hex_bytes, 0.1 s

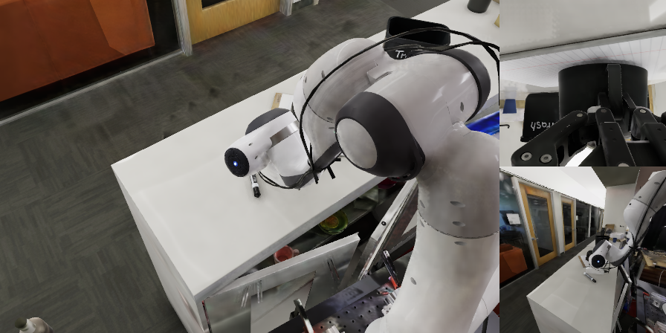R 133 862 813, 47 47 75, -84 -3 55, 13. Camera 922, 0 79 62, 100 0 0

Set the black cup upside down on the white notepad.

7FD8037FC8007F77F2FFC
